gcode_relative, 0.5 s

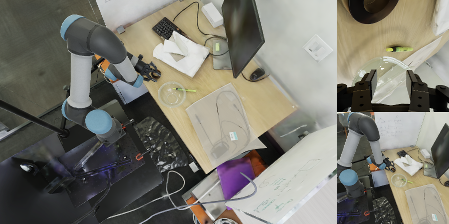R 425 110 90, 44 -76 -48, 79 7 61, 38. Camera 104 -432 1309, 19 24 -95, 79 -61 0

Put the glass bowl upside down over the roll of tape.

G91 G1 X-0.9 Y-8.2 Z4.4 A5.9 B-6.5 C-10.8 S37.6
